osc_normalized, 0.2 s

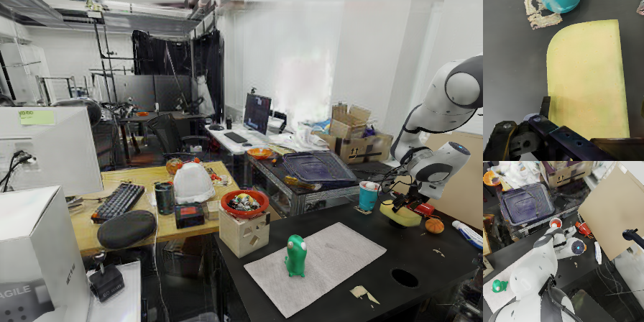R 461 -487 81, 34 -18 -92, -44 -90 1, 86. Camera 245 601 618, 72 -61 -35, -64 -77 1

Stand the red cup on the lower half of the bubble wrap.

[-0.026, -0.174, 0.030, -0.080, -0.025, 0.041, -1.00]
